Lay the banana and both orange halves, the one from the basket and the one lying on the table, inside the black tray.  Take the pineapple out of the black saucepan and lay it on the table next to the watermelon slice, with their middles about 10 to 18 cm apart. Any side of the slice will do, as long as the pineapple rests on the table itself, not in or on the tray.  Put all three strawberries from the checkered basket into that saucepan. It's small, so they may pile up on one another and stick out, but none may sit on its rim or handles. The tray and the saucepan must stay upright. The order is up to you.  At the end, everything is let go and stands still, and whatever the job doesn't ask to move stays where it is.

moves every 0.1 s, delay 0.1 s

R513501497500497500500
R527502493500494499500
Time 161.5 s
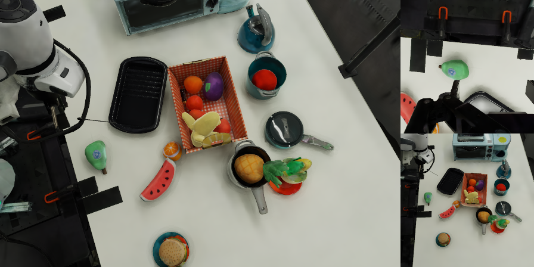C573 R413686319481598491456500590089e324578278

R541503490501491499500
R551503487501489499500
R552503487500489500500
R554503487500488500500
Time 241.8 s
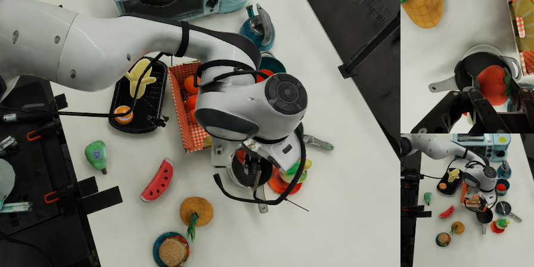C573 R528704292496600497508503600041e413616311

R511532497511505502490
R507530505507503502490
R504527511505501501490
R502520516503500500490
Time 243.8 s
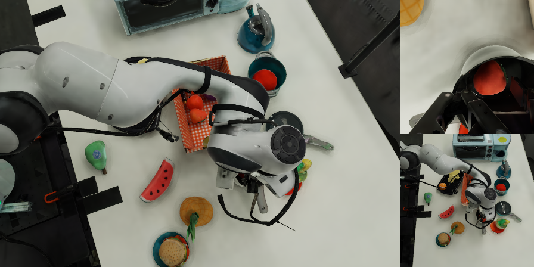C573 R530729290492599506514495599057e421629305

R500501506
R499502505
R498501504
R498500503
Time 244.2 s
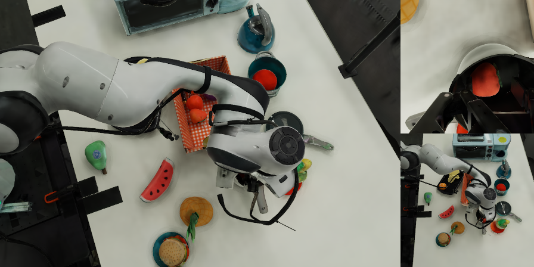C573 R531729292494599508515493599057e421629305

R498499501
R498497500
R498497499
R498497499
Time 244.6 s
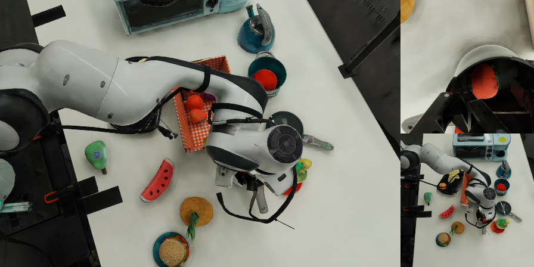C573 R530730292494600508515493599057e421629306

R499497499
R499497500
R499498500
hold
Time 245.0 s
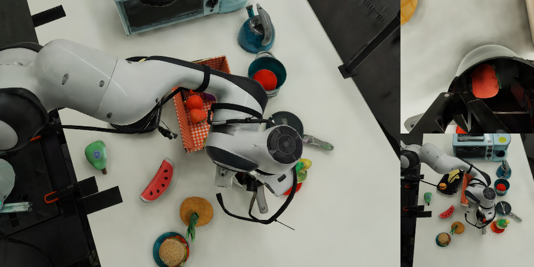C573 R530729292494600508515493599057e420628306

hold
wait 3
R499489499
R498478497
R499464496501498501500
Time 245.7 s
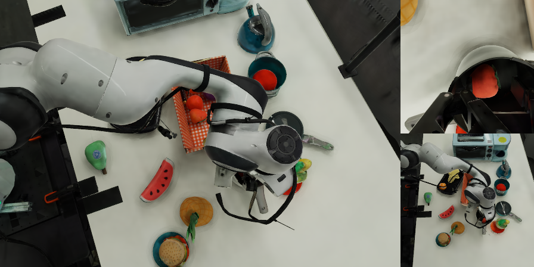C573 R530728292494600508515493599057e420627306

R499453495501497502500
R495453501501489503500
R493456507502482504500
R488466515502477505500
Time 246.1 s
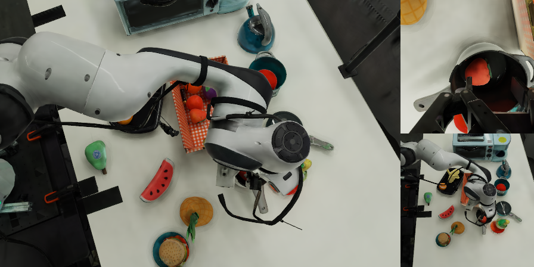C573 R530716292494599510509490599057e418623305

R486475520502474505500
R483482524502473505500
R482485526502473504500
R480487526502473504500
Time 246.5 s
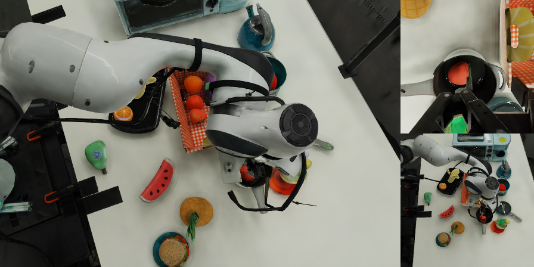C573 R526708300488598513484485598057e417619305

R479487527501473504500
R477488526501473505500
R476489526502473505500
R476491526502473505500
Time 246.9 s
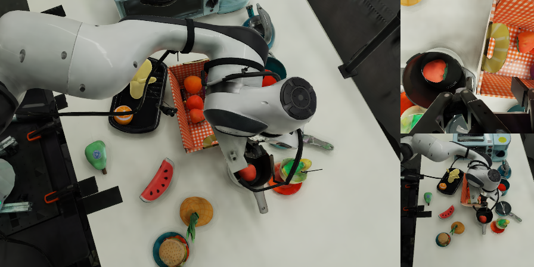C573 R520705310482598512458481589057e415617307

R476492525502473504500
R476494525502473504506
R476496525502473504507
R482497515500481503505
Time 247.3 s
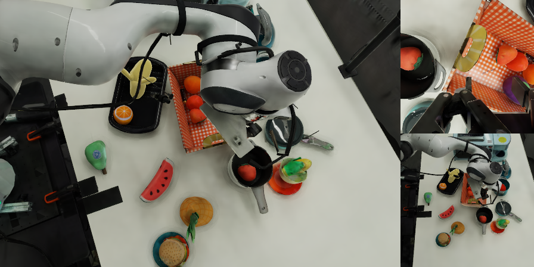C573 R514703320476596511436476573061e413615310

R484500512500483503500e498496499
R485501509500484503500e498497498
R485501509501484503500
R489499504500489503500
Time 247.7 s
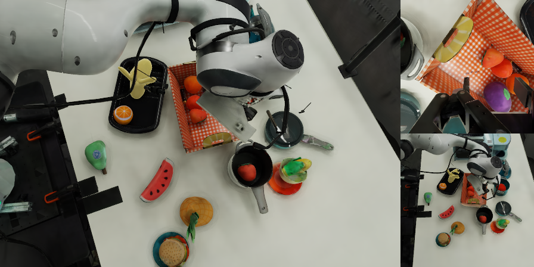C573 R509704327472596508424473559064e412615311

R491500501500491502500
R493500500499492502500
R493501499499492502500
R493501500499492502500
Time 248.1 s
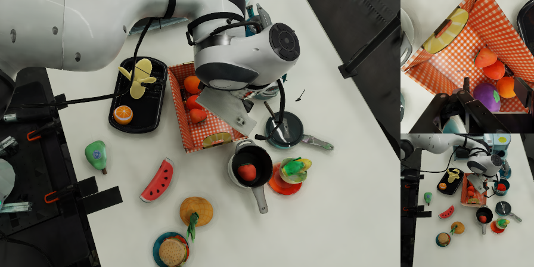C573 R507705330470595507419471550064e411614312

R493501500499493502500
R494501500498493502500
R494501499498493501500
R496500497498495501500
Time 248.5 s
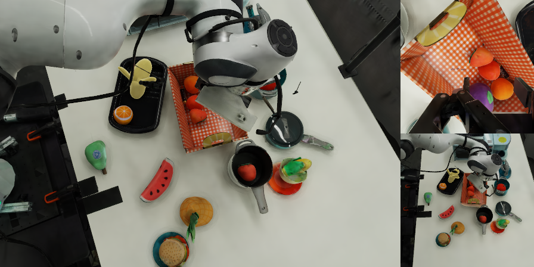C573 R505706333468595506415469543064e411614312

R498499495497497501500
R499498493497499501500
R500498492
R500498492
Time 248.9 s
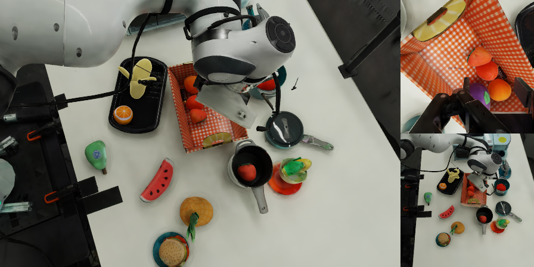C573 R505706334468595506414469541064e411614313

R500498492
R501498494
R501498496
R502498498
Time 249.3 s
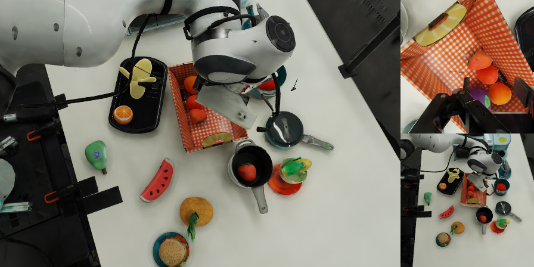C573 R504706332467594503414469541064e411614313

R502498500
R502499501
R502500501
hold
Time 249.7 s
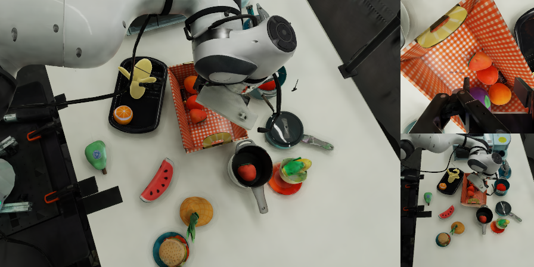C573 R504705331467594503414469541064e411614312

hold
hold
hold
hold
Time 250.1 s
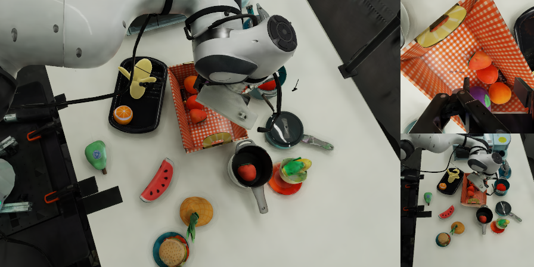C573 R504705332467594503414469541064e411615312

hold
hold
hold
hold
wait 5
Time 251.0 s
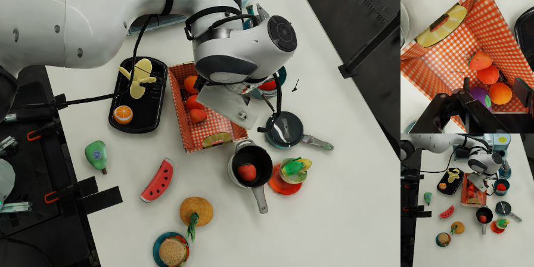C573 R504706332467594503414469541064e412615313

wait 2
R500510500
R501520500
R496534500
R493544501
R491540502
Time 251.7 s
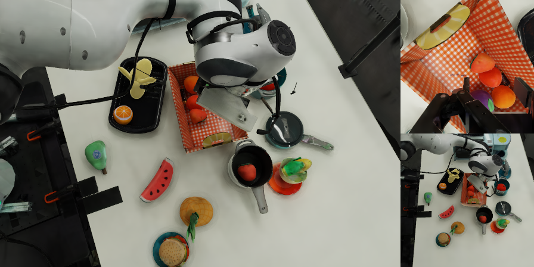C573 R504710331466594502415468542064e412617313

R487540504
R484539505
R483537506502499498500
R483535505503499498500
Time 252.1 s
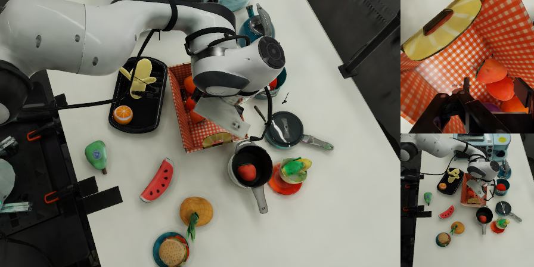C573 R501724331466594501415469543064e413619315

R483532504503499498500
R484529504503499498500
R487521504503500498500
R490515504504500498500
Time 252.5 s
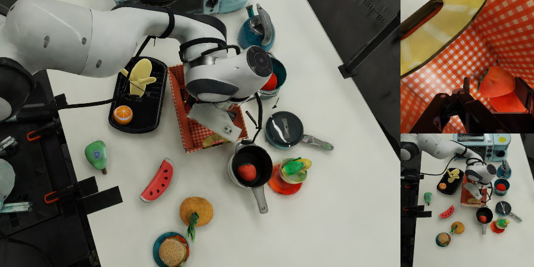C573 R498732331466594501415469543064e413619316

R493509504504500498500
R495505504503499498500
R496503504503499498500
R496502504503499498500
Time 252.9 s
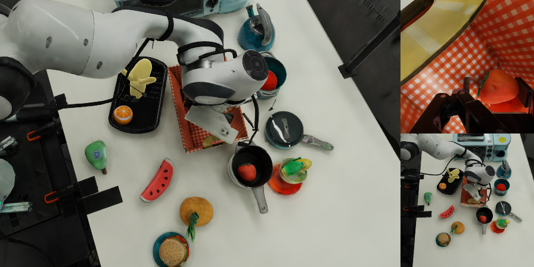C573 R497735331466594501415469543064e413619316

R496502504503499498500
R496502504503499498500
R495501503
R495498502
R496496500
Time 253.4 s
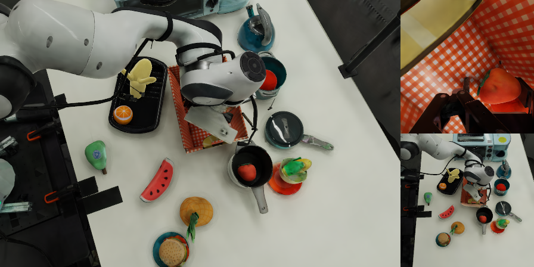C573 R497736332468595503414470541064e412619317

R497495499501501500460
R498496499500501500460
R499497499500500500460
R500498499500500500460
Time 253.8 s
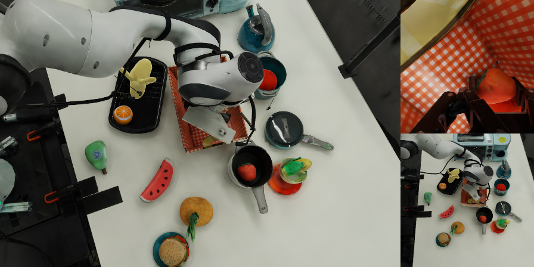C573 R496735332468595503414469541046e411617317

R500500499500500501460
R500501499500500501460
R500501500500500501460
hold
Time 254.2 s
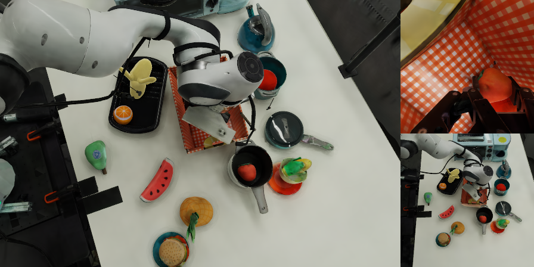C573 R496735332468595503414469541042e411617316

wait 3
R500496498
R499492496
R502479493
R504466490
R506452489
R507444489
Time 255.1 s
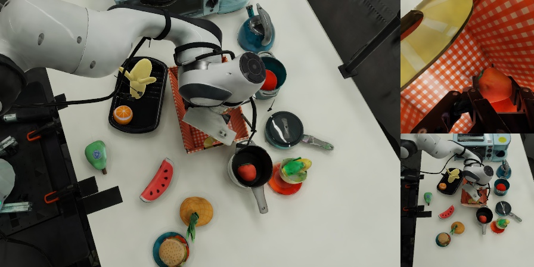C573 R496730330467594504415468542042e410615315

R507440489
R506440489
R505448490
R504455491e495486487
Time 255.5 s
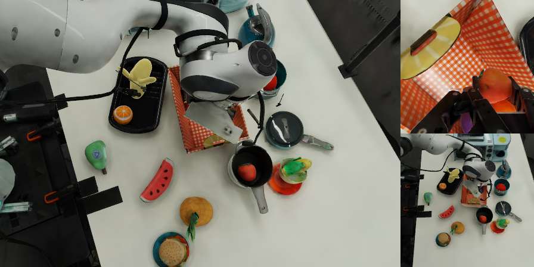C573 R498715328467594505415468541042e408610313

R503472493e497491489
R502485495
R502494497
R501497497497501500490
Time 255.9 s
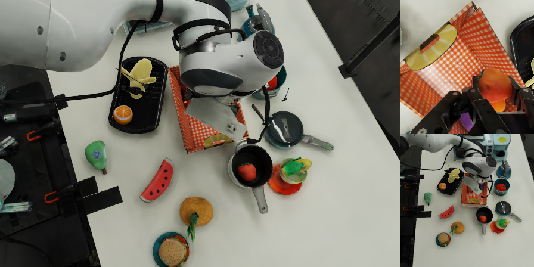C573 R498706327467594506414468540042e407607311

R502497498497501500490
R502497499
R502497499
R501497499
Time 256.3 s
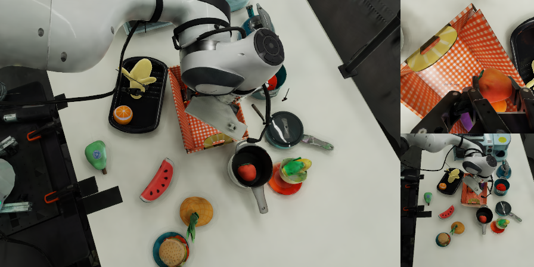C573 R499706326467594504414469541042e407607310

hold
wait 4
R507492495500502498490
R514484489500504495490
R524479480501506493490
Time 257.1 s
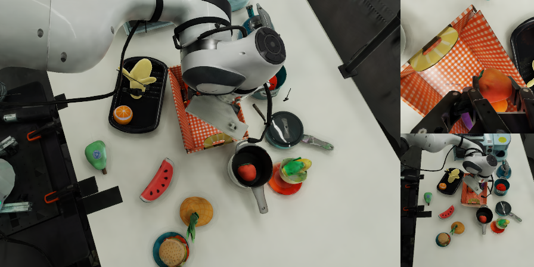C573 R500704325468595504415470543041e407607309

R530477472501508491490
R535479468501509490490
R527487478501507492490
R529496479502507492490
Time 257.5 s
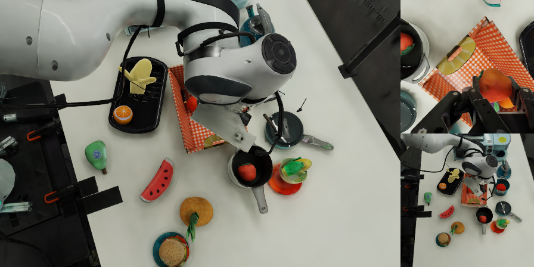C573 R507697316475597506416476549041e407606306

R532504479502507492490
R537508475502508491490
R533509479502507492490
R535515478502508492490
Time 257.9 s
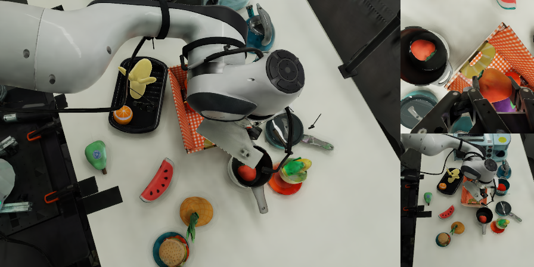C573 R513696309481598507418480554041e408606303

R537520478502508491490
R541524475502509490490
R535522480502507491490
R535526480502507491490
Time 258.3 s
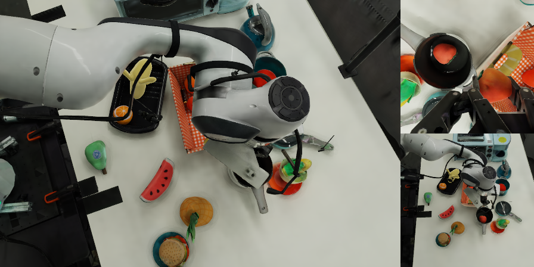C573 R521699301489599509421486560041e411608300

R536529480502507491490
R539532478501508490490
R532526483501506492490
R527532489501506493490
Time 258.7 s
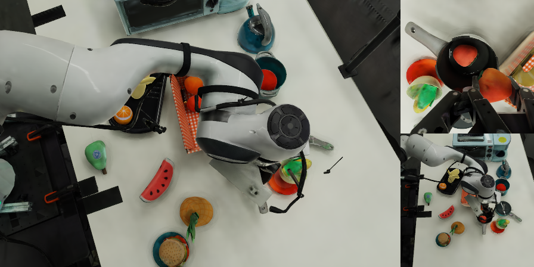C573 R528706294497599511425490565041e414612298

R523535495501505493490
R519531499501504494490
R515532501500503495490
R511530503500502496490
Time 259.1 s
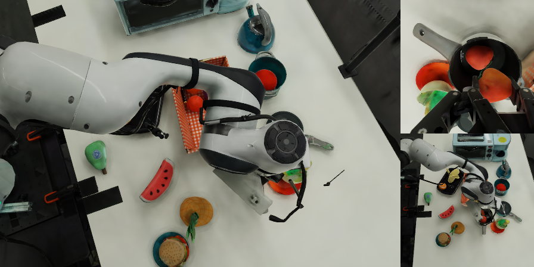C573 R533715292502599511428493569041e416617298

R510527504501501497490
R508524504501501497490e506511499
R508519503501501497490
R508516501501501497490
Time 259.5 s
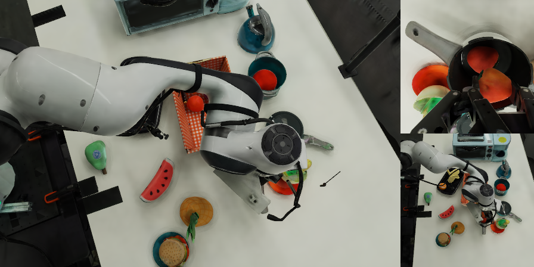C573 R533720293502599512428494569041e418619298

R506515498
R506515498
R506517499
R506516499
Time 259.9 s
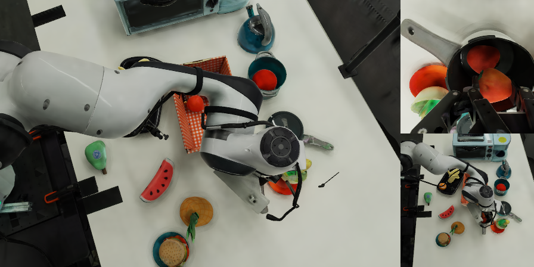C573 R534722293503599513428493569041e418620298

R506515499
R506513498
R506511498499500498517
R506510498499500498517
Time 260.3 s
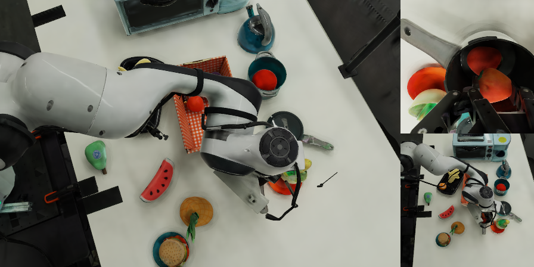C573 R534724294503599512428493569041e419621298

R506509498499500498517
R506509498499500498511
R506509498
R506508499
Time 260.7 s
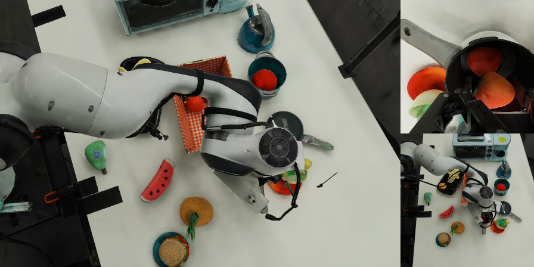C573 R534726293503599512428494569058e419621298

R504505500
R503502501
R503499501
R502498501
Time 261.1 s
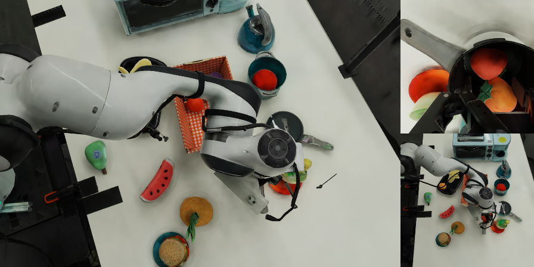C573 R535727293504599511428495570058e419622298

R501498501
hold
hold
hold
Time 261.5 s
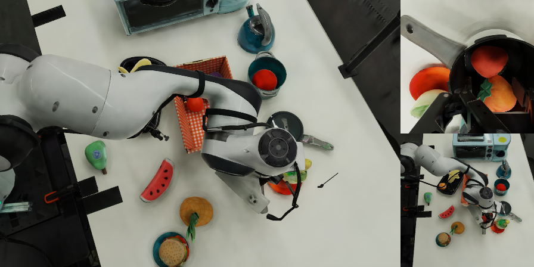C573 R536727293505599512428495570058e420623298

hold
hold
hold
hold
hold
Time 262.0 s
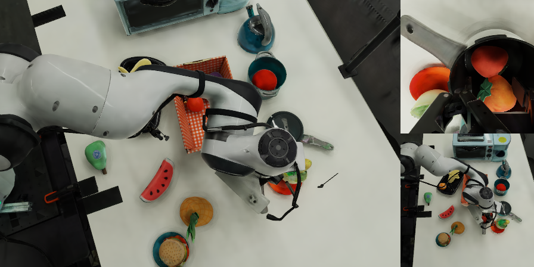C573 R536727293505599511428496569058e419622298

R496490498
R494480497
R492463498
R490447499501498502500
R478442516501496505500
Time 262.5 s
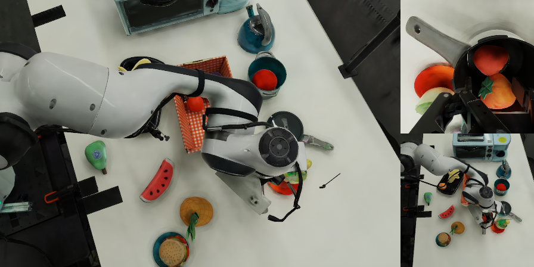C573 R536723292505599511428496569058e419621298

R468443532500494508500
R463456540498493508500
R462470542497494508500
R461481539496495508500
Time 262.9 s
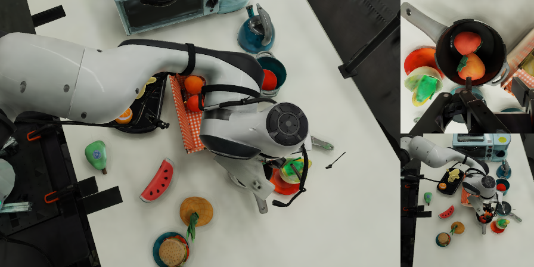C573 R531708302500599513424491564058e415614300

R468490523497498506500
R468492520497498506500
R466492521497498506500
R463491527497498507500
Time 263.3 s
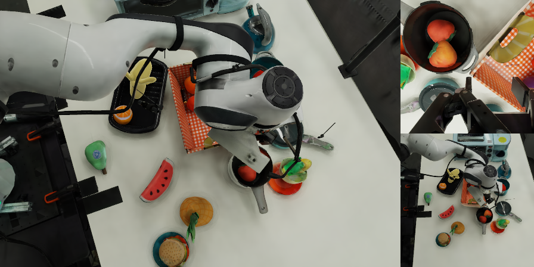C573 R524705314493599511420488559058e411611305

R469491521497499506500
R467492524497498506504
R466494526497498506500
R463495530497497506500
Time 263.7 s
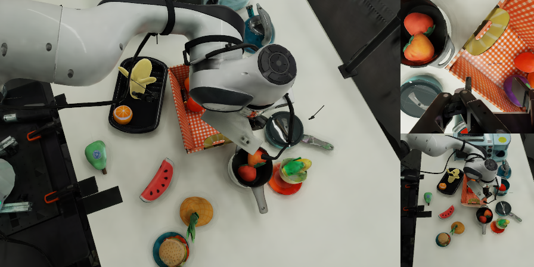C573 R518705323488599510419485556063e409610308

R469495522497498505500
R469495522497498505500
R470496520497499505500
R471496519497499505500
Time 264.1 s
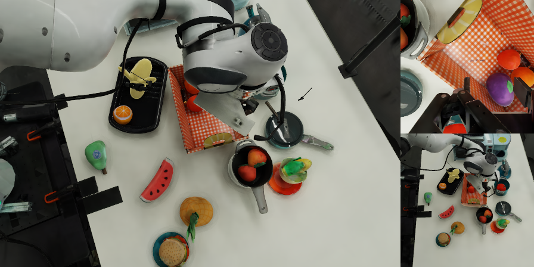C573 R512705332484598509417482553063e408609311

R473496517497499504500
R477495511497499503500e491487496
R479495508498500503500e492488495
R480494505498500503500
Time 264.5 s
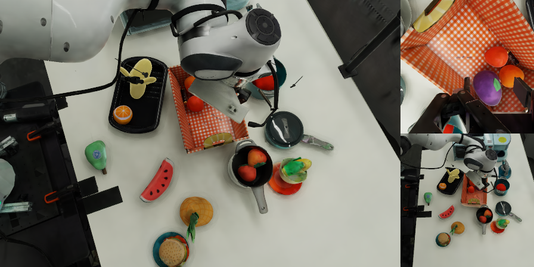C573 R508706338481598507417480551063e407608313

R482494503498500503500
R483494502498500503500
R484494502498501502500
R484494503498501502500
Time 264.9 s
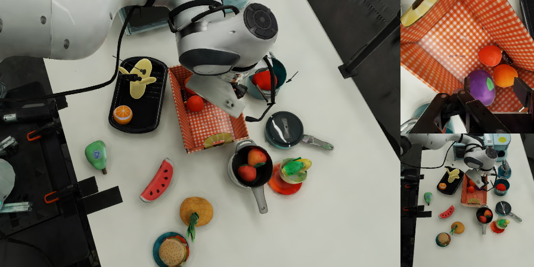C573 R506707341479598507416478550063e406608313

R484494503497501502500
R485494501497501502500
R486493499497501502500
R488493497497501501500
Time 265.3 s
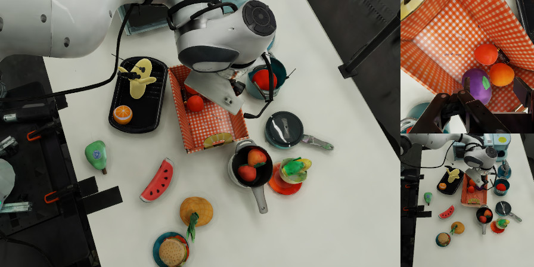C573 R505707343478597507416477550063e406608314

R489493496
R489493496
R489493496
R490493497
